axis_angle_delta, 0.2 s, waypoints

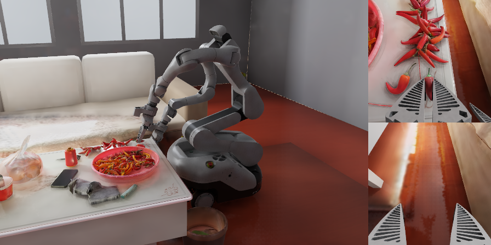R 436 -228 -184, 51 0 -86, 2 -100 2, 119. L 554 35 28, 37 -3 -93, -7 -100 0, 16. Base. Camera 940 1911 836, -32 -88 -34, -94 35 0

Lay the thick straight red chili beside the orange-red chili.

left position: 0.0 0.0 -0.5; rotation: 0.03 -0.88 -0.47 0.1; gripper: 1.4
base: 0.0 0.0 0.0
